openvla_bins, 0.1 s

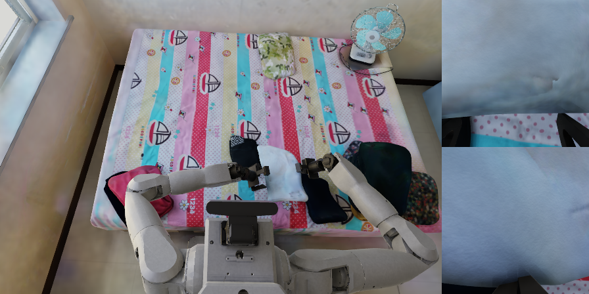R 416 135 1299, -46 34 82, -10 -94 33, 0. L 224 173 1311, 72 25 64, 9 89 -45, 89. Camera 1391, 1 -43 -90

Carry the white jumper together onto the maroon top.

108 120 131 132 120 127 0 108 119 130 128 129 129 255
